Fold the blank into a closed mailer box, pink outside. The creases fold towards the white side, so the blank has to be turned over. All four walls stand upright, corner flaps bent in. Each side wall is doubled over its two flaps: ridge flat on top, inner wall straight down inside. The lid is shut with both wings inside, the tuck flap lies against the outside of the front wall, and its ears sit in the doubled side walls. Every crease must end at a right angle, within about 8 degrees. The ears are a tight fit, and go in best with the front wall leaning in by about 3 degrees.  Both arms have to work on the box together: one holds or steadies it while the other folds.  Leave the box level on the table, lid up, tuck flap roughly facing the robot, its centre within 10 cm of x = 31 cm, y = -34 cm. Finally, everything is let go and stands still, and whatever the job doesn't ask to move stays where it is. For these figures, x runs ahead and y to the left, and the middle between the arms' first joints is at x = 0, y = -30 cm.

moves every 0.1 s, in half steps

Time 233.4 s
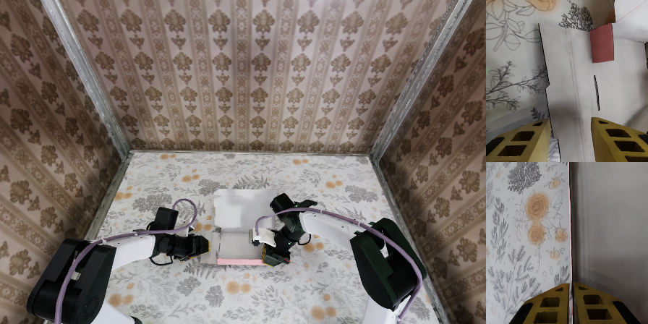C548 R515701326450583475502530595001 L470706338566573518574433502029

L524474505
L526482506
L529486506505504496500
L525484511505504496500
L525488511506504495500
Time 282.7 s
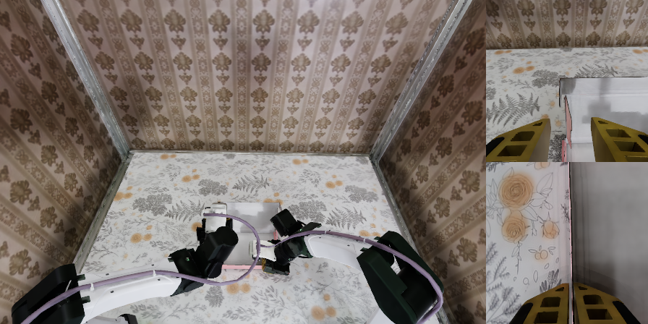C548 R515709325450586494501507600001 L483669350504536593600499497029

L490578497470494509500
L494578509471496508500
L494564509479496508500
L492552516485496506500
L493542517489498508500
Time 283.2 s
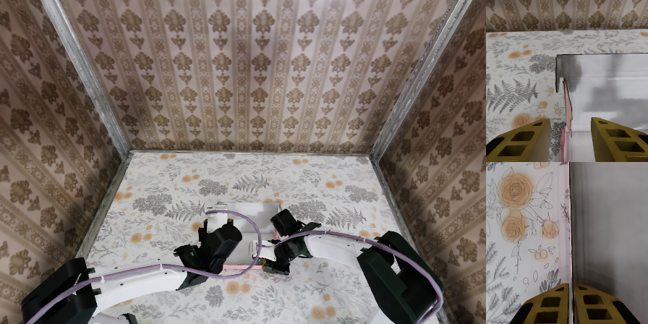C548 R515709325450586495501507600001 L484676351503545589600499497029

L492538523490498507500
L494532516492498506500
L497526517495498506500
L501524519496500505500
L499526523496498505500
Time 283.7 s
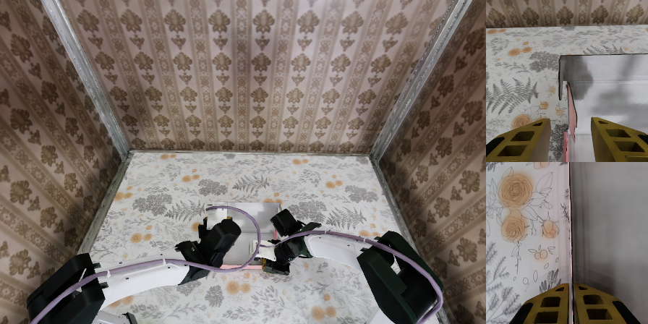C548 R515709325450586495501507600001 L483678354502548588600500498029

L499526523
L501524519
L501520514
L500520510
L499520508
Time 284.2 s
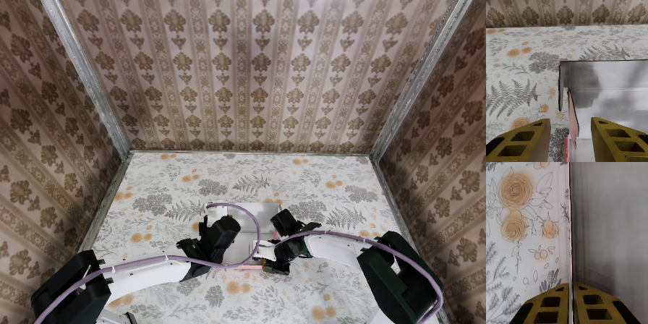C548 R515709325450586495501507600001 L483678356502548588600500498029

L500520507
L500520507
L499518506
L498510504
hold
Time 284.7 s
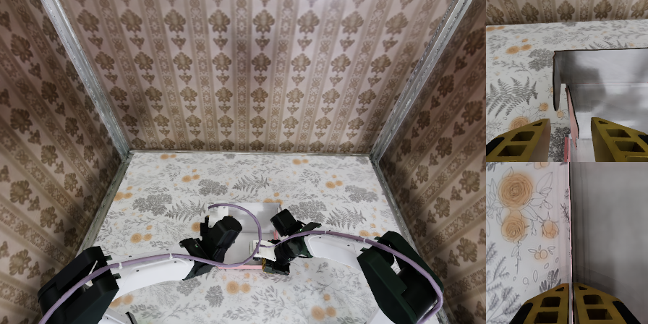C548 R515709325450586495501507600001 L483681356501549587600502498029

hold
hold
hold
L497500500501500502470
L496500501501502502470
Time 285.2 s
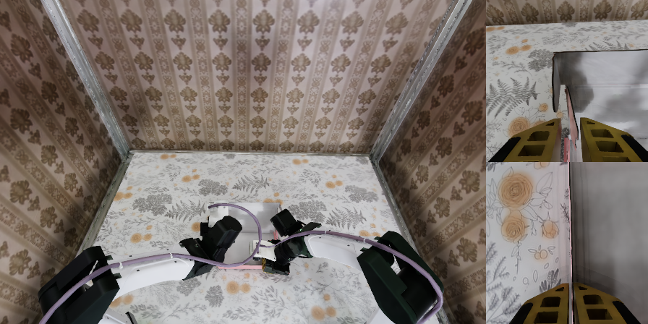C548 R515709325450586495501507600001 L483681357501549587600502498006

L496500501500502500489
L496502498
L496502498
L495502496
L495502496
L495502496
L495502496
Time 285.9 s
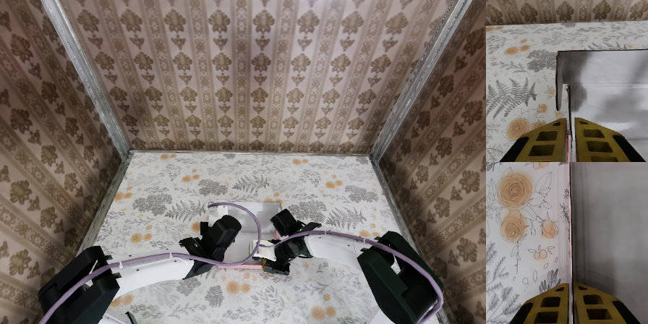C548 R515709325450587495502507600001 L483681357501549587600501498001

L495500496
L495502496
L495500496
L495502496
L495500496
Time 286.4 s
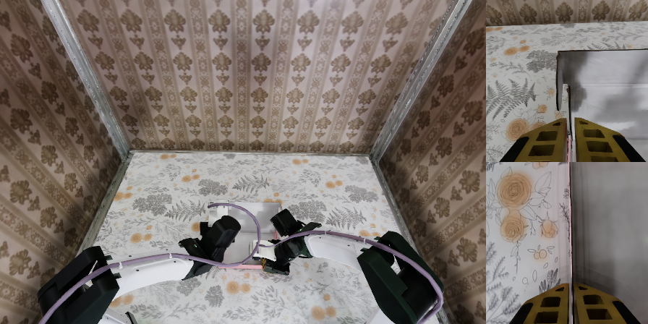C548 R515709325450587495502507600001 L483681357502548587600501497001

L495500496
L495502496
L496502498
L496502498
L496502498
L496502498
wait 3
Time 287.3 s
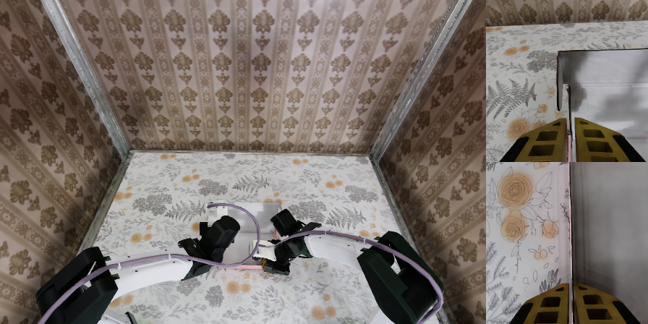C548 R515709325450587495501507600001 L483681357502549587600501497001

hold
L497502500500498503519
L497502500501498502519
L500502500500498500514
L503498500
L506498501
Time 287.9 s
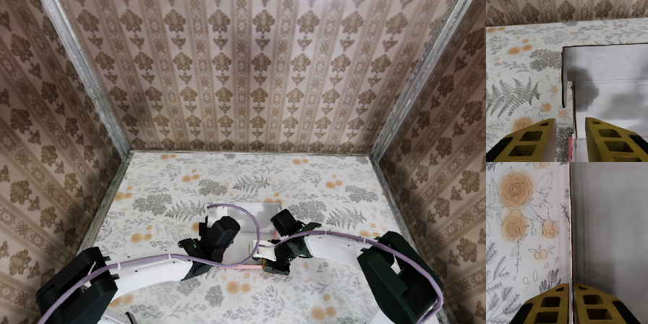C548 R515709325450587495501507600001 L482681356501549587600503498019

L506498501
L506498501
L506498501
L504498502
L504498502
L504498502
L504498502
L504498502
L504498502
L504498502
L502498503
L502498503
L504498502
L504498502
L504498502
hold
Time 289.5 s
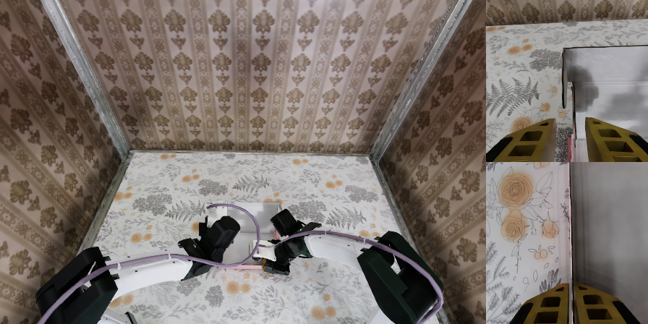C548 R515709325450587495501507600001 L482681357501549587600502498019

hold
hold
hold
R498500501500500500525 L503500500500500500480
R498500501500500500525 L503500500500498500480
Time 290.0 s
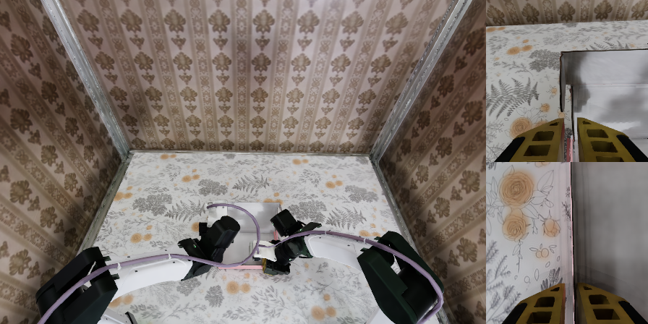C548 R516709324451587494501508600016 L482681357501549587600501498003

R497498502501500502518 L503500500500498500494
R494498509
R493496510
R493496510
R493496507
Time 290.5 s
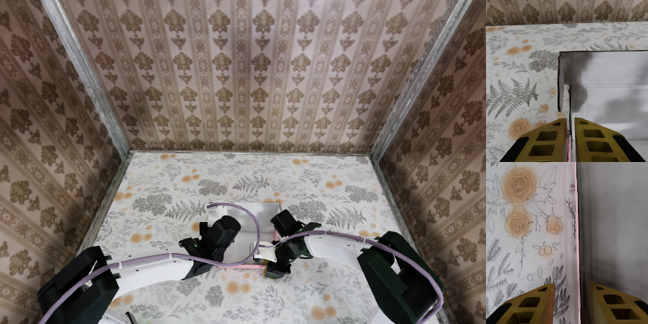C548 R516709323451587493501509600025 L482681357501548588600501499001

R493498507
R495498506
R495498506
R495498506
R496498505
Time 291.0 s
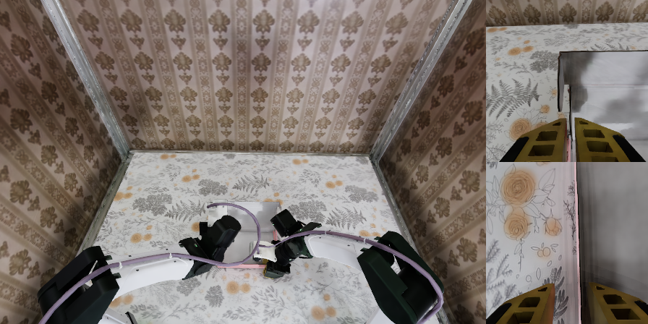C548 R516709324451587494501508600025 L482681357500548588600501500001

R498498504
hold
hold
hold
R507490500502500499474
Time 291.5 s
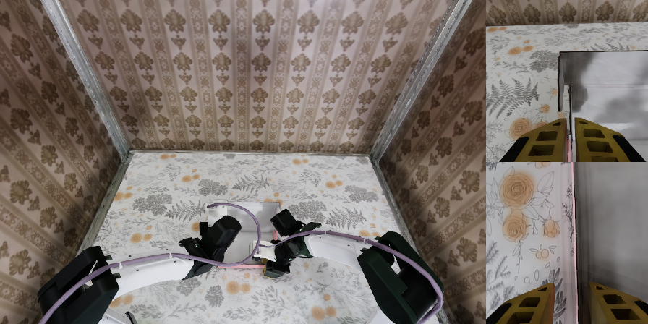C548 R515709324450587494501508600017 L482681357500548588600501500001

R513480501500500500474
R517472500500500500491
R523462498
R526452499504512502500
R527448500507526503500
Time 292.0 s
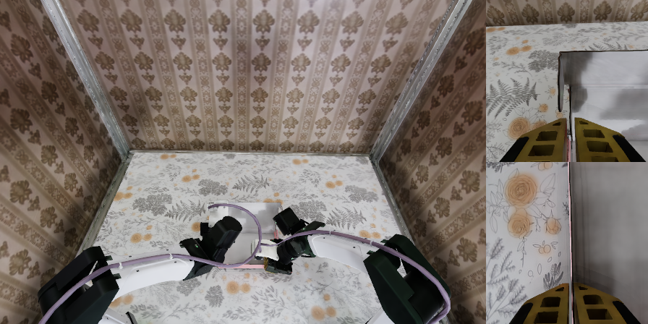C548 R517705324449586496502506600001 L483681356501548588600501498001

R529448499508540504499 L497502502
R532456504508554504499 L494502502
R533462511508562504499 L488502504
R534464520508568501499 L479504505501492504499
R535462529510574500499 L469508505501490509499
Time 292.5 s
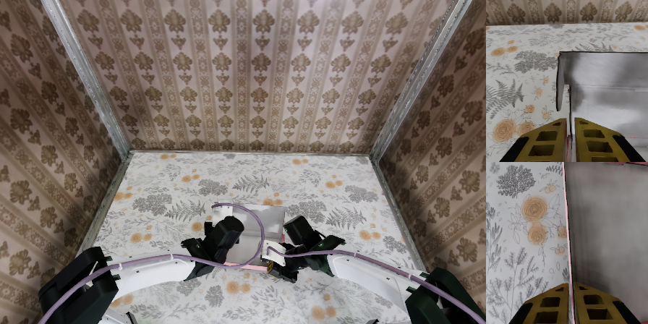C548 R518697319442581508519504598001 L488679356509549587600496492001

R538462536512578499499 L462512505501488512499
R544462544513584498499 L456516504499486513499
R549462554516588498499 L449518505499484516499
R552460566519594499499 L440522506498480518499
R557458575520600498499 L433526506498478521499
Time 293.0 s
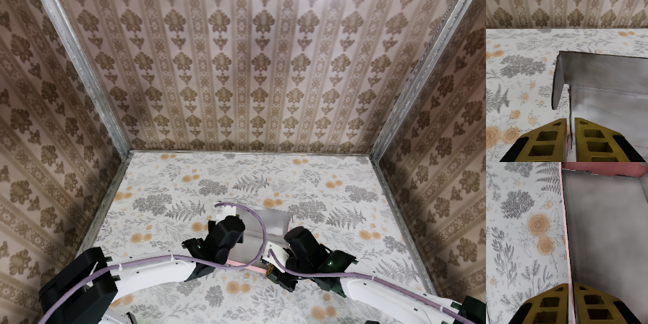C548 R517691316442579520538505592002 L493677356516546587599492486001

R562454586523606498498 L427528505498474521499
R569452596526612499498 L421532507496472522499
R576448606529618499498 L415536509495470524499
R579442613533624501498 L408538509494468526499
R585446614533614498498 L404542510494466526499
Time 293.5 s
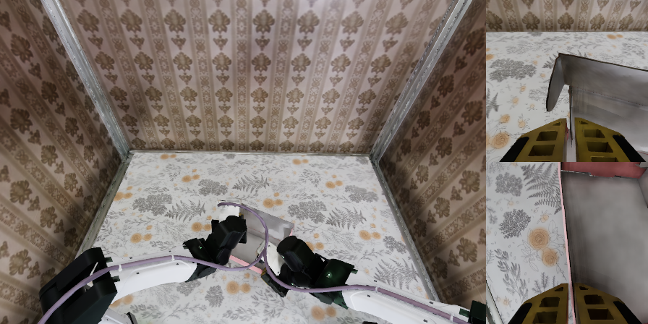C548 R513689315445578531556507583002 L497675355521545587598489482001

R592450614532606497498 L399544511495464528499
R596452613531596492498 L395544512494464529499
R600456608530592491498 L392548511493462532499
R599460604531588488498 L389550511493462532499
R601464602531586485498 L389552511492462533499
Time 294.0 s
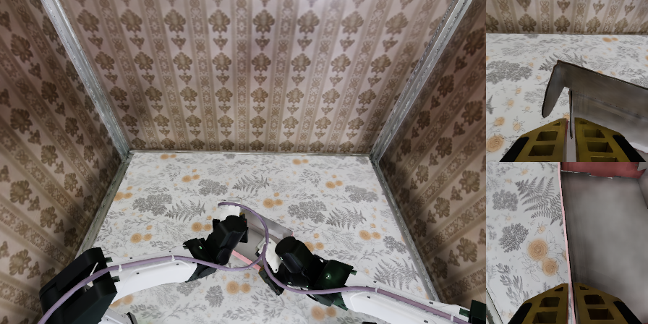C548 R512687316444576535562510578002 L498674355523544587597487481001

R602464601531584485498 L388552509492462533499
R603466598530582483498 L388552509493462535499
R604458607531596485498 L387552510493462535499
R605458604531596485498 L387552510493462535499
R605460604533594484498 L387554510491462536499
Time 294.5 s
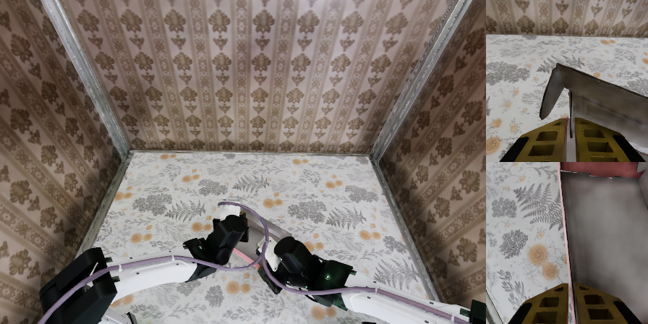C548 R512686317445575537565511575002 L498673355524542587597485480001

R608464602532588482498 L383558508491460539499
R610468601530586481498 L383558508491460539499
R610468601530584481498 L381558509491460539499
R611468600530584481498 L381558509490460541499
R610470598530584481498 L381558509490460541499
R610470598530584481498 L381558509490460541499
R610470598530584481498 L381558509490462541499
R610470598530582481498 L381558509490462541499
R610470598530582481498 L381558509490462541499
R610470598530582481498 L381558509490462541499
R610470598530582481498 L381558509490462541499
R500500500500500500498 L381558509490462541499
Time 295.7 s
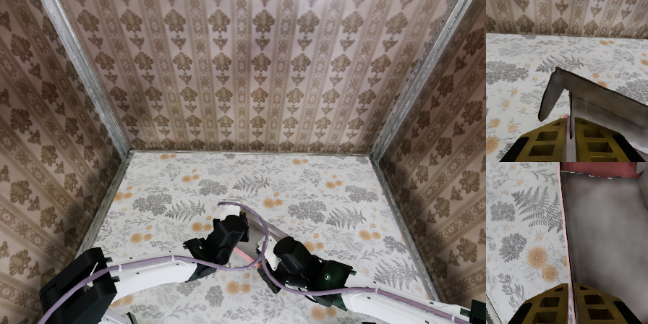C548 R511685318445574539567511574002 L499673355525543587597484480001

L381558509490460541499
R505500506 L383558508492460540499
R512496513505508496498 L388548512495462538499
R514496517506510495498 L392542514498464538499
R518496519508512494498 L392540514499466536499
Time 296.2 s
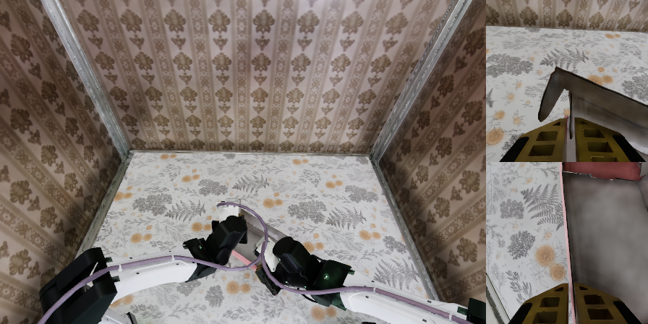C548 R510686316442574534564515576002 L497676354522546586597485483001

R518496519508512494498 L393538516500466537499
R520496520508512494498 L393538516500466537499
R516498523506510495498 L398538512497468534499
R513498525505506494499 L401536510496468532499
R513498525505506494499 L401536510496468532499
R516496526505508494499 L404532510498470531499
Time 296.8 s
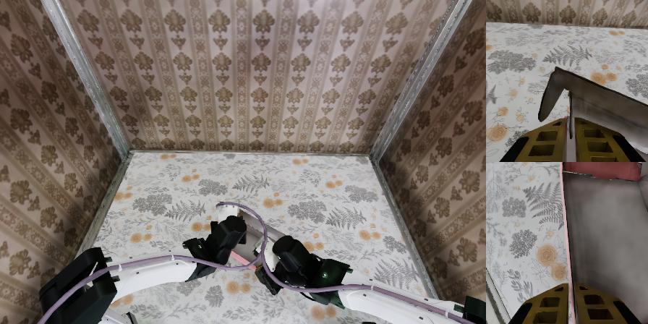C548 R509687316441574532562516577002 L496677354520548585598486485001

R516492526508510494499 L409528511501472532499
R517492527508512494499 L409526511501472532499
R519492526510512493499 L409526511501472532499
R517492527510512493499 L409526511501472532499
R519492526510514493499 L411526513501472532499
R519492526510514493499 L412526511502472530499
R519492526510514493499 L412524511502472530499
R519492526510514493499 L412526511502472530499
R519494526510510493499 L413526509502472530499
R520498528511504495499 L414524508504474529499
R520504528512500496499 L417524505507474527499
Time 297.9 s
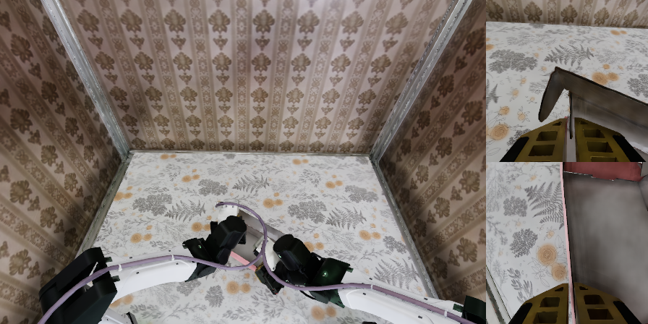C548 R509687316440574530560517578002 L495677354520548585598486485001

R520508528514494495499 L421522503509476526499
R519512526515492497499 L427522498512478523499
R517512527515488497499 L433514496512478521499
R514514527516486498499 L441510493516480518499
R513514528517484500499 L448504493516482516499
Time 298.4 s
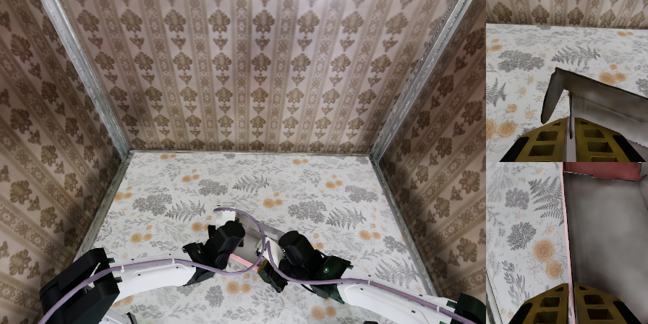C548 R511690317436573525551516584002 L492679353515545588599489488001

R511516526517482500499 L457502489517486513499
R511516526517480500499 L467498489517490510499
R511516526519480499499 L475494489516490506499
R510516525519478499499 L482492486517494503499
R511518526518480497499 L479492485517492503499
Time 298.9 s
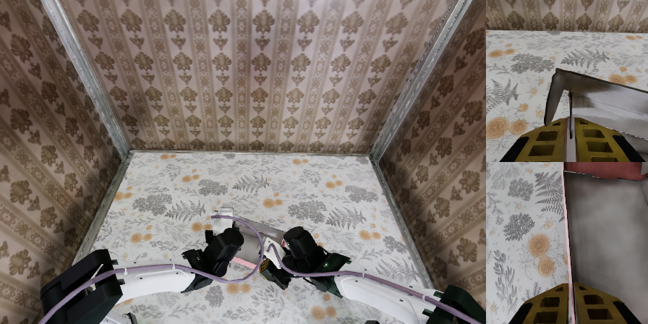C548 R512693319432571519539512591002 L489680352510540591599493492001

R513520528518480497499 L479496485517492503499
R513520528518480497499 L481494484517492503499
R515520528516482496499 L483496483518492502499
R517520530516482496499 L486496483518492502499
R517520530515482494499 L486498483517492500499
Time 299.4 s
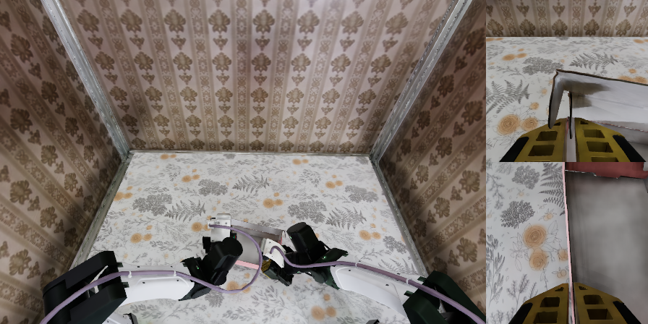C548 R514698321429569513525508596001 L486681349504534594600497496001

R516518533515482494499 L486498483516492501499
R515516534515482494499 L483496483517492500499
R509506533514488495499 L486494488514492499499
R508504531514490495499 L486494488513492498499
R508504531513492493499 L486494488513492498499
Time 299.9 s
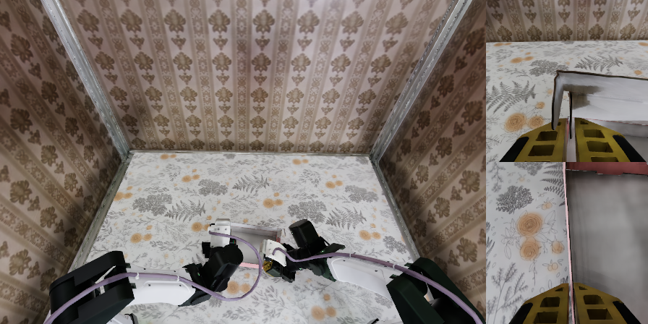C548 R515701323428569508514503599001 L485682347500529596600500500001

R508504529511492495499 L488498487510494497499
R509506530508492494499 L488500487510494497499
R511506529508492494499 L489500485512494499499
R511506529508492494499 L489502485509496499499
R511504526507494493499 L491502487509496499499
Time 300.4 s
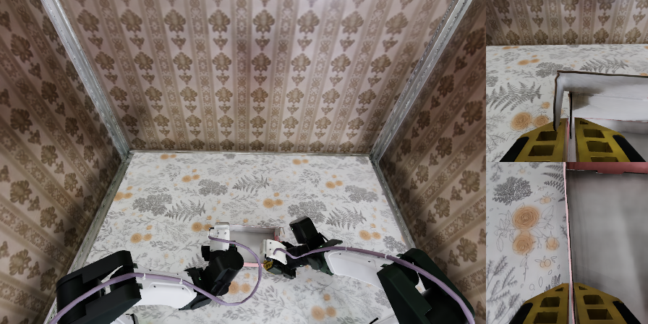C548 R516703324428569505507500600001 L484683346497525597600501503001

R509500523505496494499 L492500489506498498499
R508498521504500495499 L493500490505498496499
R507500517503502493499 L495500489
R507500517501502494499 L496500491
R507500517501504494499 L496500491
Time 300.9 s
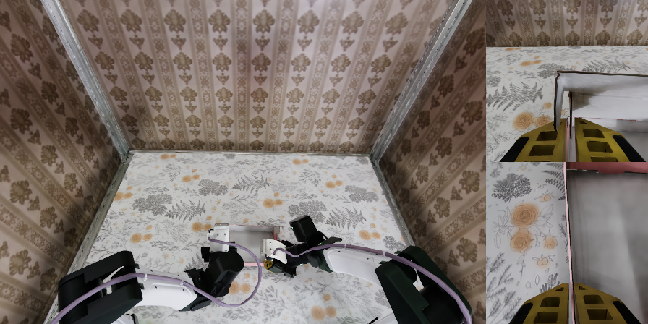C548 R516703325428569504504499600001 L483683346495524597600501504001

R507500517501504494499 L497500492
R506498515502506496499 L498500494
R507498517502506496499
R504498516503506498499
R504498516503506498499
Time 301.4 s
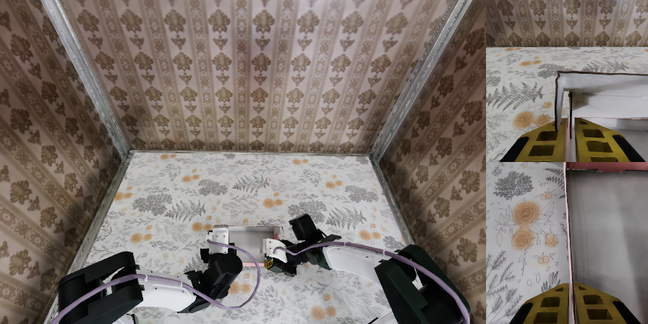C548 R516703325429570503504500600001 L483683345496523597600500504001

R503498515504506499499
R502498513504504499499
R502498513504504499499
R502498513504504499499
R501498512504504499499
R501498512
R501498512
R501498512
R501498512
R500504510 L497506500503500500499
R500510510500504500499 L499510498
R499514508 L500516500506500501499
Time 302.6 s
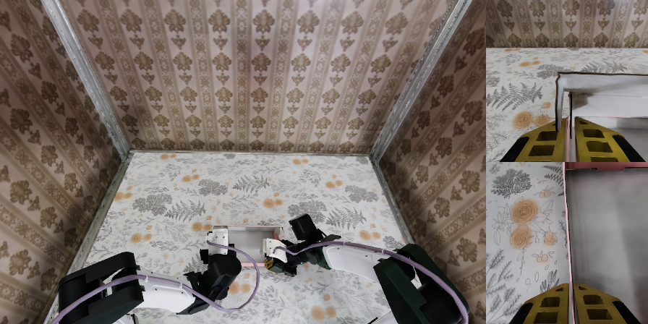C548 R517704325430571503504500600001 L483683344497522598600499503001

R499518508498504501499 L500520503507498500499
R497514507497502502499 L500520503507498503499
R494512502495500504499 L498516504508498504499
R493510500495500504499 L497512502508498504499
R492508499494500505499 L497514502506496505499
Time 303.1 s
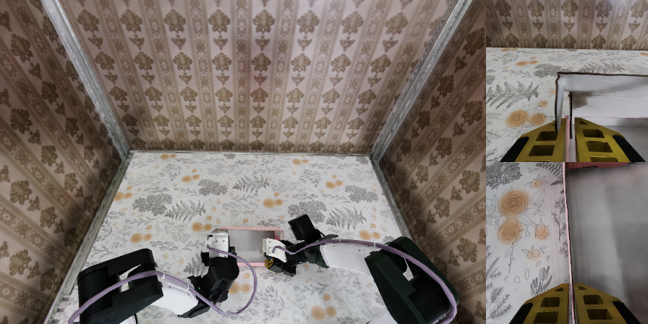C548 R517708327431572503506502600001 L484686344498518598600497502001

R493504497494500505499 L497508502506496505499
R493500497495500506499 L497504502504496505499
R494500495495500504499 L498504501502498506499
R495500494495500504499 L498504501
R495500494495500504499 L498504501
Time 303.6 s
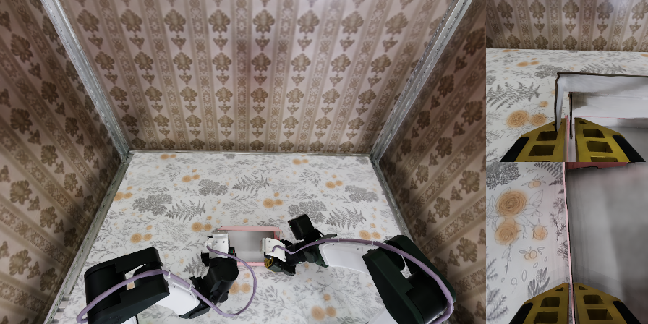C548 R517708327430572503506502600001 L483686345498517599600497503001

R495500494495500504499 L498504501
R495500494495500504499 L498504501
R497500492495500504499 L498504501
R497500492 L498504501
R497500492 L498504501
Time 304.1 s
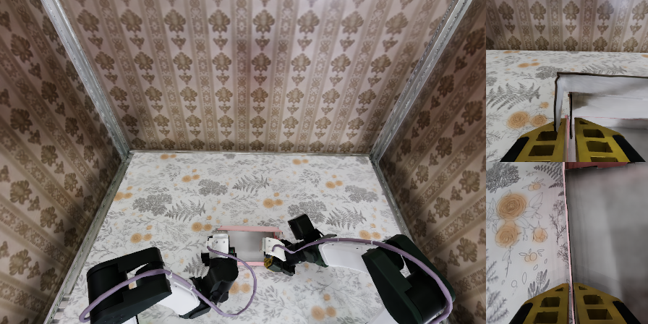C548 R516708327430571502507503600001 L483686345497516599600498503001

R498500494 L500504500
R498502494 L500504500
R499502496 L498504501
R499502496 L498504501
R501502494
R501502494
R501502494
R502502496
R502502496
R501502494
R502502496
R500502497
R502502496
R500502497
R500502497
R499504496490498500499 L500504500499506506499
R499506496480498500499 L500504500499512508499
R499506496480498500499 L502504499499512508499
R501506494483498497499 L502508496499512506499
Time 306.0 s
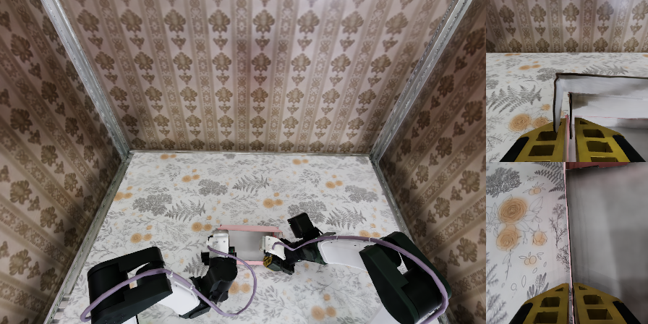C548 R516708328428569500506506600001 L483686345497515599600500503001

R503506490485500496499 L504510495498512504499
R505506489486500495499 L504510495498512504499
R506506491486500495499 L504510495497512502499
R506508491486500495499 L504510495497512502499
R505508489489500495499 L505508496497510502499
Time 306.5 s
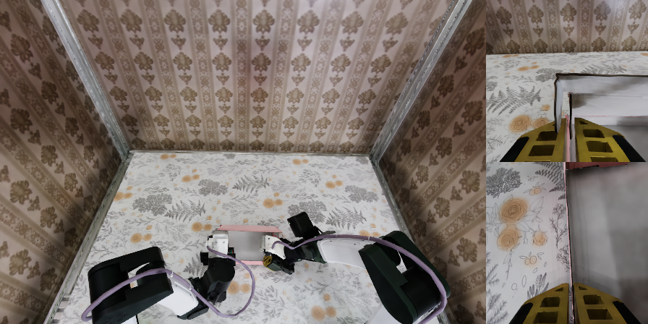C548 R516708328428570499506507600001 L483686345499515599600501501001

R503506490489500495499 L506508495498508501499
R504506492489500495499 L506506495497506500499
R504506492489500495499 L506506498
R504506492490502497499 L504506499
R504506492490502497499 L504502499
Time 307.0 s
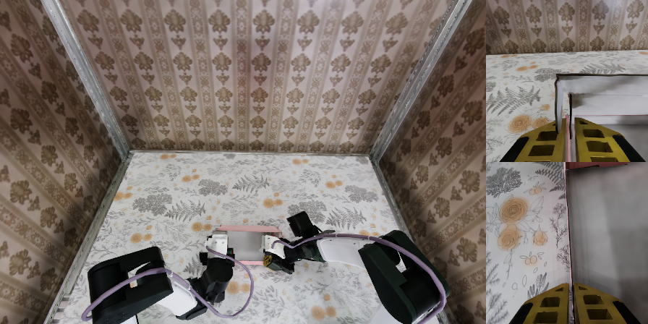C548 R516708328429570498505508600001 L483686345500515599600502499001

R504508492490502497499
R504506492490502497499
R504506492492502499499
R504506492492502499499
R504506492492502499499
R504506492492502499499
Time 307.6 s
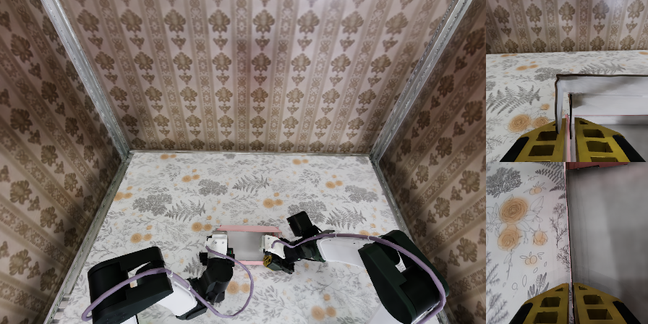C548 R516708328429570498505508600001 L482686345500515599600501499001

R504506492492502499499
R504506492492502499515
R503506490492500499515
R503504490493498497511
R496502484499492498500 L501494502
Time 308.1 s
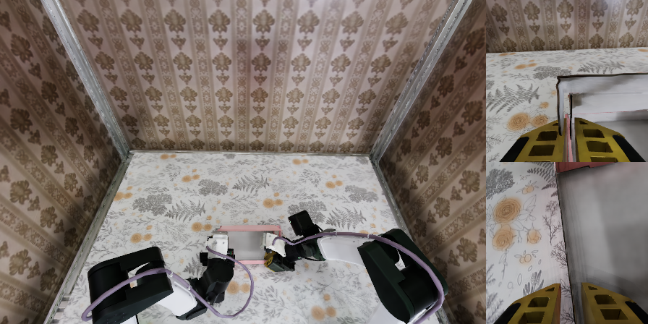C548 R517708329429571499510511599015 L483687345501517599600502498001

R496502484500492500500 L500494500
R496502484500492500500 L500494500
R498502487500492500500 L501494502
R498502487500494500500 L501494502
R498500487 L501494502
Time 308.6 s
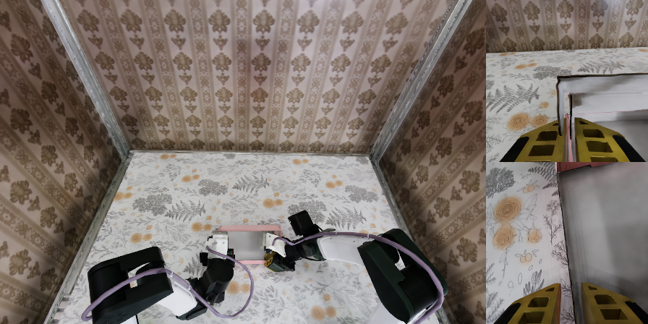C548 R517708329429571499509511599015 L483687345501517599600502498001

R499500488 L500494500
R499500491 L501494502
R500500493 L501494502
R501500494 L501494502
R499500496 L501494502
R499500496 L501494502
R499500496 L501494502
L501494502
L501494502
L501494502
R502496499 L500492500
R500494500 L500490500
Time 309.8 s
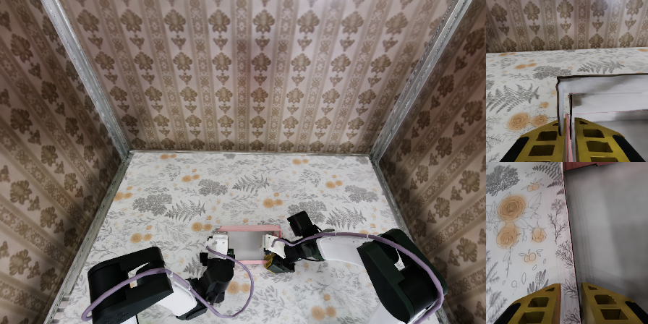C548 R516709328430571497507511599015 L483687345501517599600502498001

R500494500500500500485 L500490500
R500494500500500500485 L500490500
R500494500 L498490501
R501494502 L496490501
R501494502 L496490501
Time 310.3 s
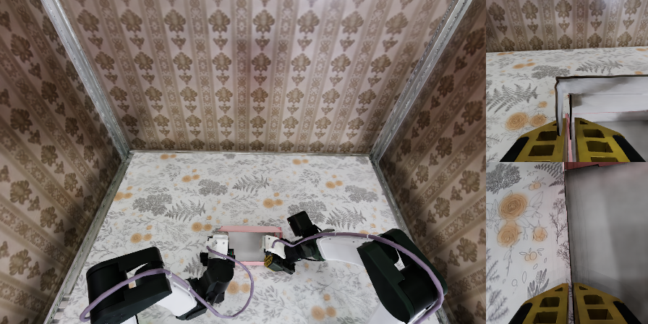C548 R517709328430571497506510599002 L483687344502517598600502497001

R501494502 L497490502
R501494502 L497490502
R500494503 L497490502
R500496503 L497492502
R500496503 L497492502
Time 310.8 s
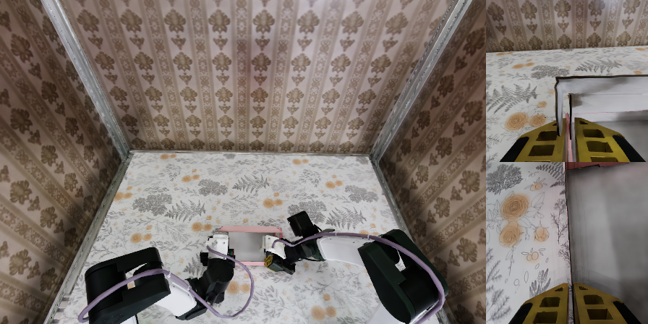C548 R517708327430571497506510599001 L483687344503518598600502497001

R501498504 L496494501
R501498504 L496494501
R501498504 L496494501
R500498503 L496494501
R500500503 L496494501
R501500504 L496494501
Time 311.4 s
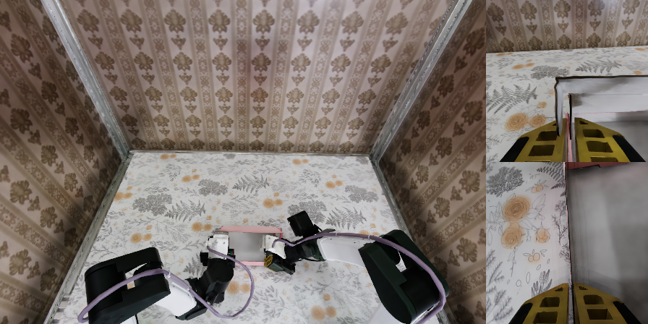C548 R516708327429571496506511599001 L484687344503517598600502497001

R501500504 L496494501
R501500504 L496496501
L496496501
R501502504 L496496501
R501502504 L496496501
R501502504 L496496501
R500502503 L497496502
L497496502
R501502504 L497496502
R501502504 L497496502
R501502504 L498498501
R501502504
R501502504
R502502503
